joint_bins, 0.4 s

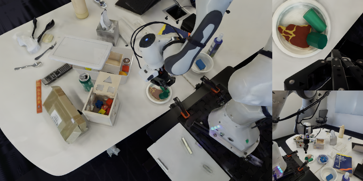R joints -42 36 45 -147 -58 136 -71, 311 52 124, -29 -22 -93, -74 -57 36, 0. Camera 60 470 978, 35 -30 -89, -63 -78 1

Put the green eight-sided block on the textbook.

120 118 101 106 70 193 187 116
